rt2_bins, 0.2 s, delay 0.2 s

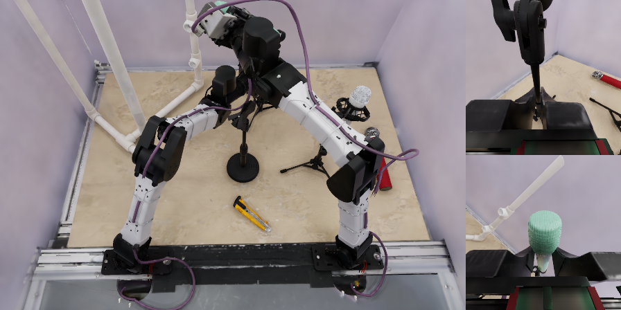R 501 3 444, 95 32 2, 18 -59 79, 36. L 545 -93 192, 64 -77 -1, -77 -64 -1, 9. Camera -176 29 964, 48 -1 -88, -2 -100 0

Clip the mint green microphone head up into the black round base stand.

0 127 132 132 128 129 128 255 128 128 128 128 128 128 255
